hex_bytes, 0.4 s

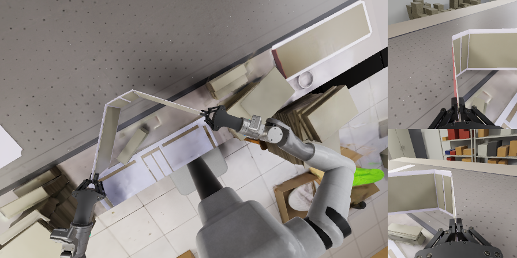R 137 566 -43, -95 4 31, 31 8 95, 2. L -205 560 -231, 23 30 93, 97 -8 -21, 3. Camera 810, 19 97 -17, 98 -19 0

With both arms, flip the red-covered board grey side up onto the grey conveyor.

8BD8FD95565F6FD9C0FFF9477F3A2E8F18405F0FFF
